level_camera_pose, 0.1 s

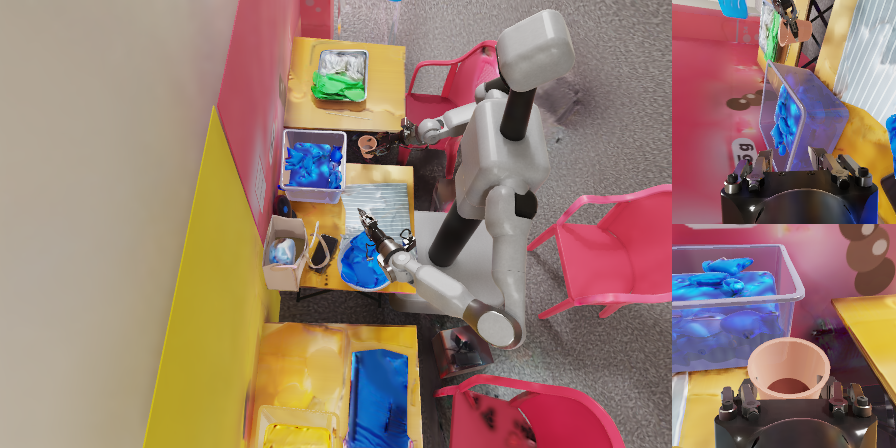R 152 1546 1151, -83 54 12, 14 0 99, 63. L 104 1390 735, -42 36 83, 20 93 -30, 40. Camera 1669, 1 89 45, 100 -1 0
R538886538417554512514500599063 L526847434458536583520593470040

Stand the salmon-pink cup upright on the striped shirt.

R540886529416554509510500599021
